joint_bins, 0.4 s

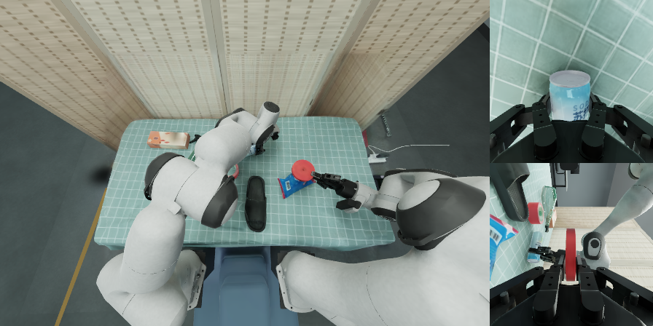R joints -33 18 -17 -144 69 78 61, 374 -314 195, 43 90 0, 0 0 100, 15. L joints -32 46 2 -88 6 126 -11, 589 -69 27, -6 16 -98, -93 -37 0, 49. Camera 150 -21 876, 38 1 -92, 1 -100 -1

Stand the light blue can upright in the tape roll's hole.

128 128 128 128 128 128 128 1 129 118 128 126 127 121 130 26
